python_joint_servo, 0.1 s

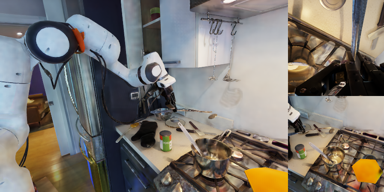R joints -31 19 18 -102 -23 141 75, 701 -202 274, 31 -23 -92, 93 28 24, 9. Camera -2 -562 555, 75 62 -24, 62 -78 -7
arm.servo_j([-0.536, 0.336, 0.315, -1.787, -0.395, 2.463, 1.312])
arm.gripper.move(0.009)

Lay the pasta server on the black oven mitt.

arm.servo_j([-0.449, 0.422, 0.265, -1.704, -0.491, 2.491, 1.506])
arm.gripper.move(0.000)
